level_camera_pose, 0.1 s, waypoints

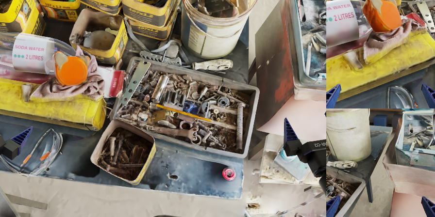R 354 786 264, -16 28 95, 99 3 16, 103. L -365 775 259, 41 58 70, 86 1 -52, 103. Camera 949, 0 94 35, 100 0 0
R589696316484528595599503516103 L409694315541558570586501448103

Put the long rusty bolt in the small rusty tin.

R587697316486534593599503514095
